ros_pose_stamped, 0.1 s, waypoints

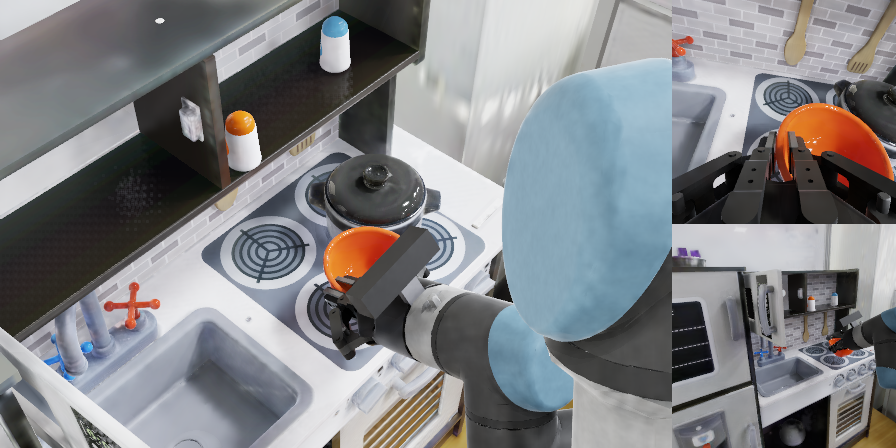R 535 -167 73, 82 -16 -54, -6 -98 20, 11. Camera 197 260 782, 43 -52 -74, -77 -63 0
pose: {position: {x: 0.5350, y: -0.1666, z: 0.0732}, orientation: {x: 0.878, y: 0.020, z: 0.466, w: 0.104}}
gripper: {position: 0.0105}

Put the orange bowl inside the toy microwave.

pose: {position: {x: 0.5478, y: -0.1385, z: 0.1006}, orientation: {x: 0.879, y: 0.018, z: 0.466, w: 0.099}}
gripper: {position: 0.0000}
